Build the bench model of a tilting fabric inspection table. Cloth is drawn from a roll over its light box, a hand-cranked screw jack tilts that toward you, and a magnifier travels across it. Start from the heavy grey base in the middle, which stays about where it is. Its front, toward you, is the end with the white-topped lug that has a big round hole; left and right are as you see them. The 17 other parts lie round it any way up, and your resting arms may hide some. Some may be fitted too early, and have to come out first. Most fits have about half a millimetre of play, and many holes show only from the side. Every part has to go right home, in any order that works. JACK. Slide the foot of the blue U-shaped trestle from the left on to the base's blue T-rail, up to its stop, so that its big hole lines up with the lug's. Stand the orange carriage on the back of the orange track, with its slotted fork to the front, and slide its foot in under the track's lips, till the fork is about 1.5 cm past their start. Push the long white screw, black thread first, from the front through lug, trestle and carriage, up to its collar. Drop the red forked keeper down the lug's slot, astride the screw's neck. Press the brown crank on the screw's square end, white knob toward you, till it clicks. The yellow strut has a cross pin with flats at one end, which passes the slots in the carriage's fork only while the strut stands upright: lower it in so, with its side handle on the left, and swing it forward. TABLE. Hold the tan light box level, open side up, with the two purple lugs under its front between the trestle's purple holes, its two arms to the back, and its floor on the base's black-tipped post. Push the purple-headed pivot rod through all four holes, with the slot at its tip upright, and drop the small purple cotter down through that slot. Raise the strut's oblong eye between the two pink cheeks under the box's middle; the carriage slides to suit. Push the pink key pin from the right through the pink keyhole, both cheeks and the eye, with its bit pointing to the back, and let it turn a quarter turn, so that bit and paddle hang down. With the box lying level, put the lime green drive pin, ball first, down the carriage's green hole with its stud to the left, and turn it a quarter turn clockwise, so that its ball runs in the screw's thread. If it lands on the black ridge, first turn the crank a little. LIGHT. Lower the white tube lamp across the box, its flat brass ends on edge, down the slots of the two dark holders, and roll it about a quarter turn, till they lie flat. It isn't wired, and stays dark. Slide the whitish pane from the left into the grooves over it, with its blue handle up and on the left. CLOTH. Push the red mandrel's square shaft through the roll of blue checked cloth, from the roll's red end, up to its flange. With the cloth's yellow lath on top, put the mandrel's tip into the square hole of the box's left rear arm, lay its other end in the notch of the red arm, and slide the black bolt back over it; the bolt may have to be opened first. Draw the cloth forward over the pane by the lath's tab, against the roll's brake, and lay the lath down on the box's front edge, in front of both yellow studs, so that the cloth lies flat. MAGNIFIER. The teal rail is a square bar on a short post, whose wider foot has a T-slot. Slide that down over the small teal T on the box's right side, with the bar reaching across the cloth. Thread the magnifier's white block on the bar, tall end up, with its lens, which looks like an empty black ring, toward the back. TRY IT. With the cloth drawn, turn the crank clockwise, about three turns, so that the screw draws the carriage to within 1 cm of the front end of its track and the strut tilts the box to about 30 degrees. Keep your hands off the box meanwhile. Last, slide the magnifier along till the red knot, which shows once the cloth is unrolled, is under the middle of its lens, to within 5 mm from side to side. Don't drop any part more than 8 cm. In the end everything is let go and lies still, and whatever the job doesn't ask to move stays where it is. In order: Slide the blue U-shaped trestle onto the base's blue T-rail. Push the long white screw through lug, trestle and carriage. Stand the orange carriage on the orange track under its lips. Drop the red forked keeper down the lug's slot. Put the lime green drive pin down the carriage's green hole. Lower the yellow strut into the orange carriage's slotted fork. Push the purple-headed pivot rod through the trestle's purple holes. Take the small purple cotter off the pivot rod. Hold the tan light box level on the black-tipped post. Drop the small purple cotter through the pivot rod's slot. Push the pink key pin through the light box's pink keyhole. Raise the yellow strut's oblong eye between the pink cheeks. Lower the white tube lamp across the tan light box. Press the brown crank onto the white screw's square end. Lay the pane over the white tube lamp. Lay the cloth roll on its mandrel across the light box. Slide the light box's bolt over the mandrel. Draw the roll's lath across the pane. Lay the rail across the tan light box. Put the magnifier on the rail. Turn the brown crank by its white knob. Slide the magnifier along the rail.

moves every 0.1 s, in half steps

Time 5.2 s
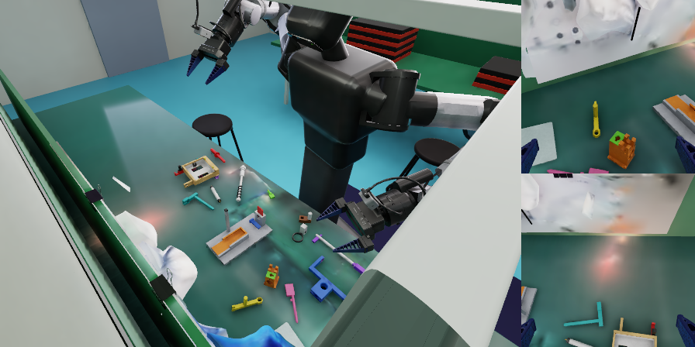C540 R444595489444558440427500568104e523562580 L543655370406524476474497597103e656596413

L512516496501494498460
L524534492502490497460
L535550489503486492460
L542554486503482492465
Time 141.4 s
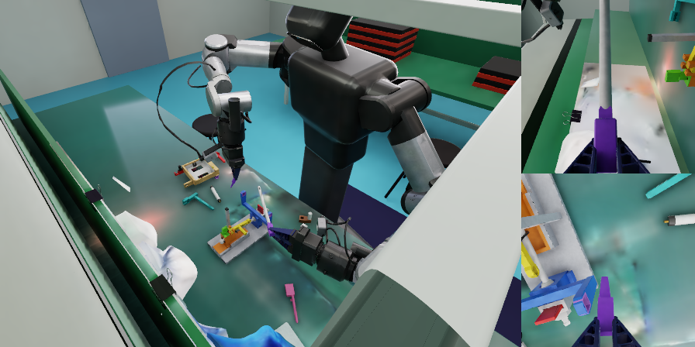C540 R477672445494599487461509592011e462583512 L506664382417500556500600500016e613635380

R512542536490492515490e500530545
R512550536484490521490
R522540536490490512490
R517536532489490514490
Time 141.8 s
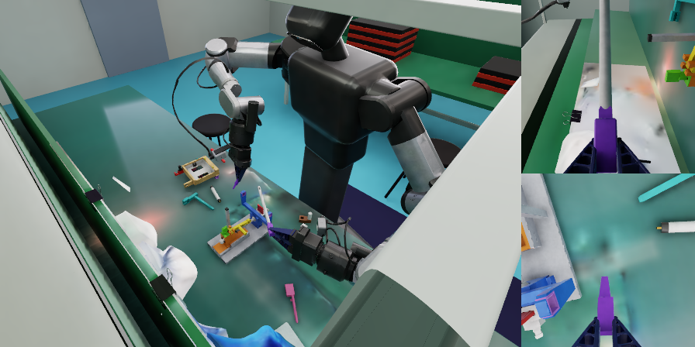C540 R478679450481595477454513588011e462589521 L506664382417500556500600500016e613635380

R508542529482488524490
R514546535485486524490
R506536528485486524490
R495530523484488525490e523556550
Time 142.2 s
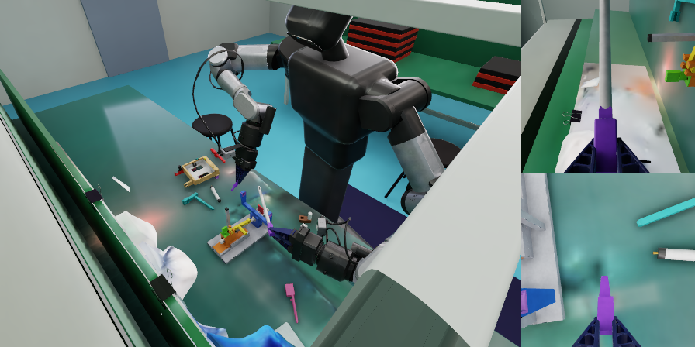C540 R477686454465585461443514581011e465597529 L506664382417500556500600500016e613635380

R492528521487488525490e527556550
R493530519487488525490
R491532518486488526490
R496540526486490526490
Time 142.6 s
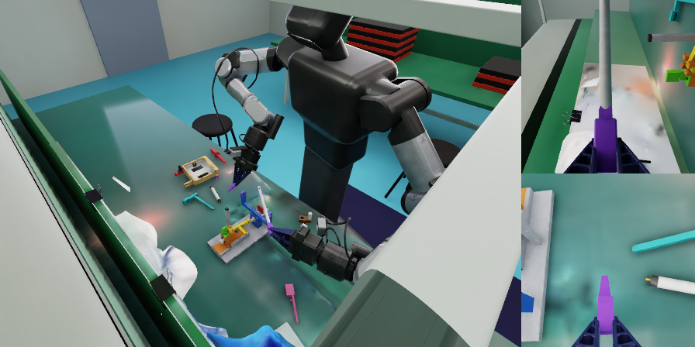C540 R473691456452570447433510574011e471608539 L506664382417500556500600500016e613635380

R499544528486490526490
R510554530487488525490e558562551
R512556529486488526490e566564549
R516560531488492523490
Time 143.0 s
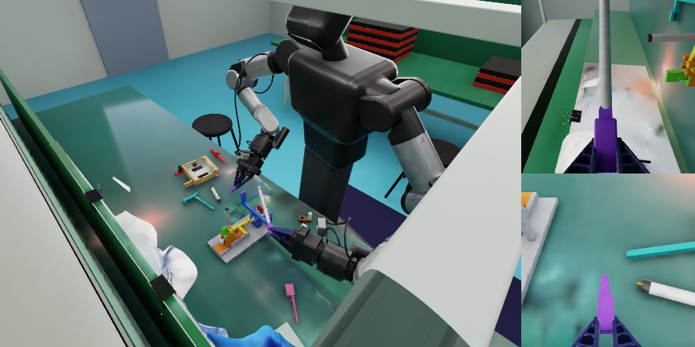C540 R474700461445552435426504567011e481619548 L506664382417500556500600500016e613635380

R520556525490492520490
R519546519492492516490e550544515
R509528513497496508490e535524515
R502524508
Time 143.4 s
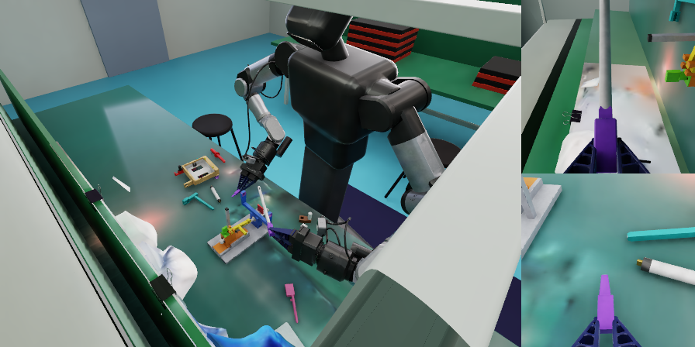C540 R476707464443544430423501564011e489626550 L506664382417500556500600500016e613635380

R501520498
R504522500499500502490
R504518500
R504518500
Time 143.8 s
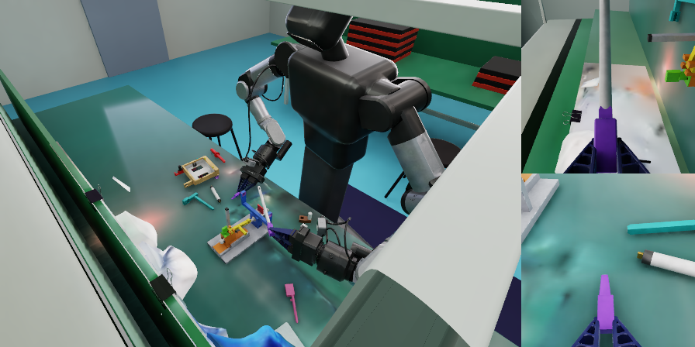C540 R476711464442543430423500564011e491628549 L506664382417500556500600500016e613635380

R504514500e514510504
R504508500e512506508
R503508499
R504510498
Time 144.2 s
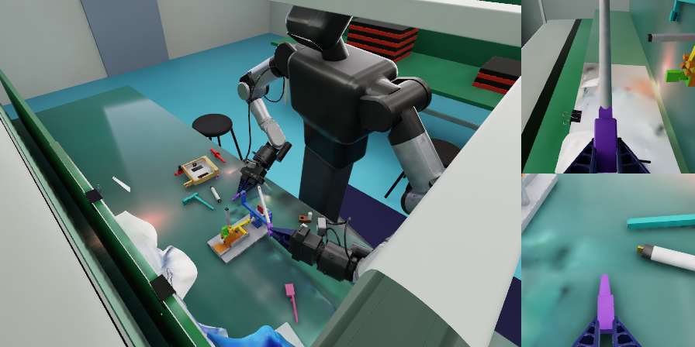C540 R476713464442543430423500564011e493630549 L506664382417500556500600500016e613635380

R506512499
R503510499
R503504499
R506502499
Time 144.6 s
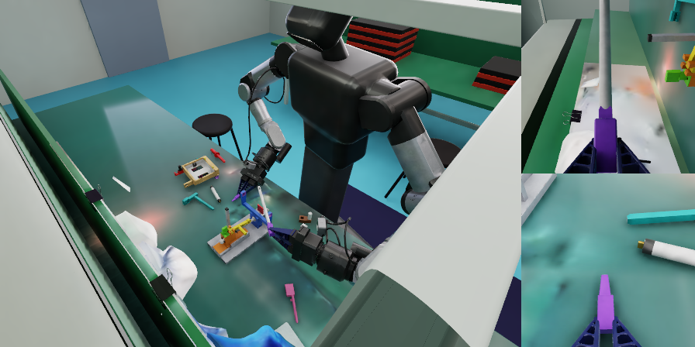C540 R476714464442543430423500564011e493630548 L506664382417500556500600500016e613635380

R506500499
R506500499
R504500498
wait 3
R503502499500500500514
R502502501500500500511
R499500502500500500508
hold
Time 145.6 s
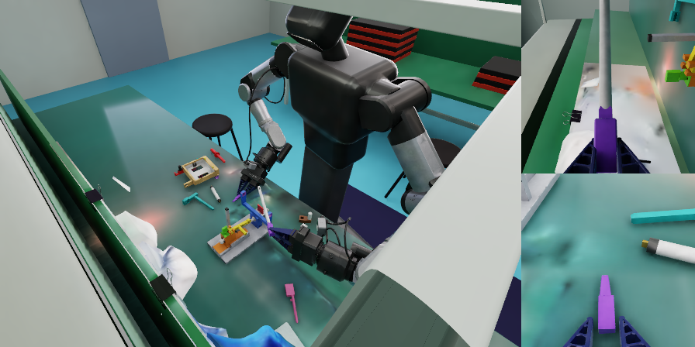C540 R477714464443543430423500564021e493630549 L506664382417500556500600500016e613635380

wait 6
R503484502
R508466503
R486452510506502494500
R465442518511504486500
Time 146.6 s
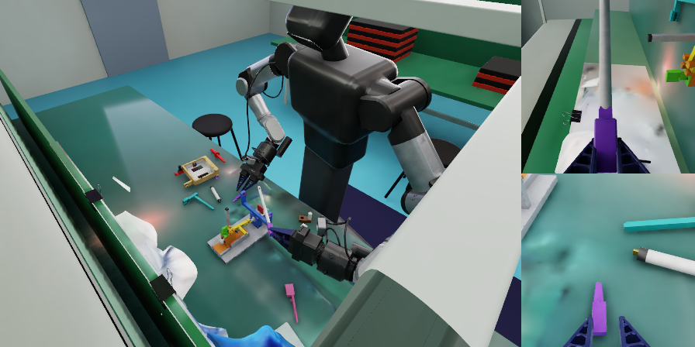C540 R475707467443547433423500564021e490624552 L506664382417500556500600500016e613635380

R444448517512506484500
R444464514516506482500e464428520
R444472514517504485500e471434512
R440470512514506485500
